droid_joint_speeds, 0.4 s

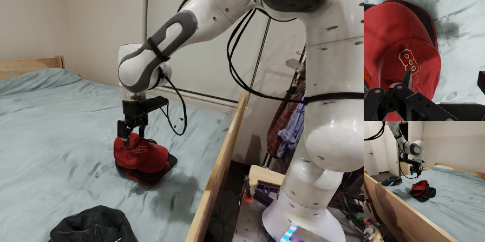R joints -10 18 10 -119 1 133 -2, 566 9 179, -7 6 -100, -2 100 6, 88. Camera 163 505 573, 36 -83 -42, -89 -44 10

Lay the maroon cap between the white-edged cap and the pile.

[0.10, 0.05, -0.17, 0.05, -0.36, 0.08, 0.26, 0.01]
